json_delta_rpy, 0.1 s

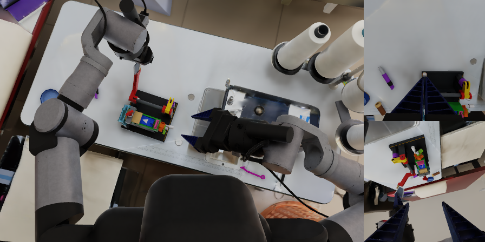R 289 -23 285, 22 68 -70, -87 45 17, 63. L 530 142 177, 15 -6 -99, -33 -94 0, 5. Camera 145 -1 1159, 18 0 -98, 0 -100 0

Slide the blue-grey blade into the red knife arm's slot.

{"right": {"grip": 0.61}, "left": {"position": {"x": -1.3, "y": 0.3, "z": -2.1}, "rotation": {"roll": 0.0, "pitch": 0.0, "yaw": -0.1}, "grip": 0.00}}
